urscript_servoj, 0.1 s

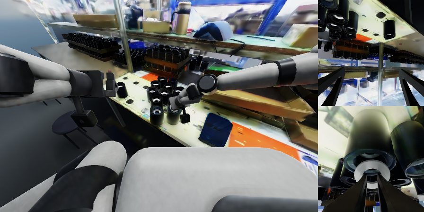R joints -87 47 -94 -119 -58 -17 -46, 434 -35 145, 46 13 -88, -26 97 0, 17. L joints 41 72 119 -141 19 -67 -84, 322 253 361, 78 2 -63, -2 100 0, 89. Torso joints 560. Base. Camera 62 58 537, 69 1 -72, 0 -100 -1
servoj([-1.5097, 0.8175, -1.6429, -2.0709, -1.0129, -0.2913, -0.7942]) # right
rq_move(207) # right
servoj([0.7152, 1.2511, 2.0838, -2.4672, 0.3264, -1.1769, -1.4707]) # left
rq_move(3) # left
set_torso([0.560])
set_base([0.000, 0.000, 0.0000])

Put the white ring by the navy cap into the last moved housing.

servoj([-1.4996, 0.8082, -1.6522, -2.0704, -1.0260, -0.2777, -0.7946]) # right
rq_move(176) # right
set_base([0.000, 0.000, -0.0004])
